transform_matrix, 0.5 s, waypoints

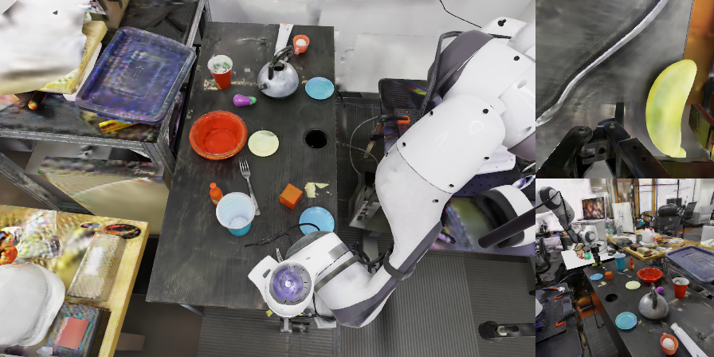R 495 459 14, -1 -2 -100, -3 100 -2, 62. Camera 524 568 943, 3 -44 -90, -100 -5 -1
matrix: -1.000 -0.028 -0.013 0.495 -0.028 0.999 -0.024 0.459 0.013 -0.023 -1.000 0.014; gripper: 0.062

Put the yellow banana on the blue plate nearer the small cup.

matrix: -1.000 -0.028 0.000 0.493 -0.028 1.000 -0.004 0.458 0.000 -0.004 -1.000 0.013; gripper: 0.018
